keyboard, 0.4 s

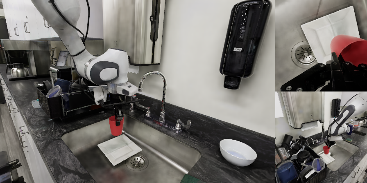R -83 347 623, -2 100 10, -31 -10 94, 4. Camera 399, 1 28 96, 100 -4 0

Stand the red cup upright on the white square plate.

> d7 f46 w4 j1 x4
